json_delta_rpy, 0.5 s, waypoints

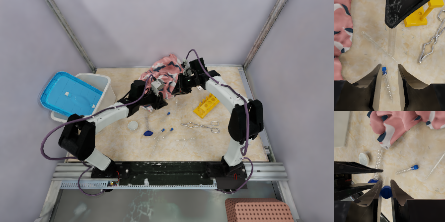R 386 -45 181, 30 70 -65, 25 -71 -65, 11. L 348 11 146, 41 -81 -42, -83 -52 20, 23. Camera -107 -23 859, 48 3 -87, 0 -100 -3

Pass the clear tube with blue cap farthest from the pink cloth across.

{"right": {"position": {"x": 62.2, "y": -62.5, "z": -16.2}, "rotation": {"roll": -9.9, "pitch": -8.9, "yaw": -1.3}, "grip": 0.00}, "left": {"position": {"x": -86.5, "y": -5.0, "z": -26.7}, "rotation": {"roll": 20.2, "pitch": 7.7, "yaw": 6.1}, "grip": 0.37}}
